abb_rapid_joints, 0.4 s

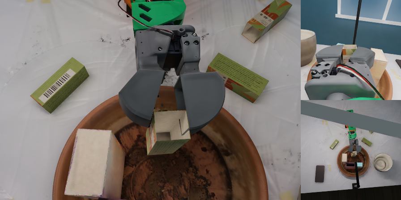R joints -4 -15 66 -47 99, 282 5 132, 100 6 -8, 7 -99 11, 28. Camera 363 -8 359, -42 -1 -91, 4 100 -3
MoveAbsJ [-4.0,-14.8,66.4,-46.8,98.9], vmax, fine, tool0;
g_MoveTo 28.2;

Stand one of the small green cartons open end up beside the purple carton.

MoveAbsJ [-4.1,7.0,59.0,-63.2,103.0], vmax, fine, tool0;
g_MoveTo 17.7;
